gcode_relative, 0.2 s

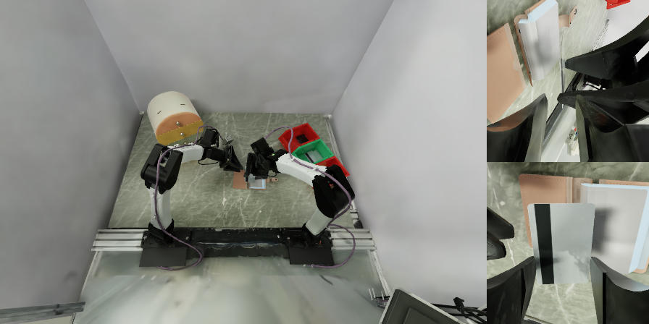R 279 -59 73, 35 31 -88, -5 -93 -35, 53. L 312 -3 85, -3 -90 -44, 0 -44 90, 24. Camera -188 9 956, 52 -3 -85, -1 -100 3

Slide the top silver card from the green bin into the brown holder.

T1 G91 G1 X0.1 Y0.4 Z-0.4 A-0.1 B-0.1 C-0.1 S48.0
T2 G91 G1 X0.0 Y0.0 Z0.0 A0.0 B0.0 C0.0 S24.0
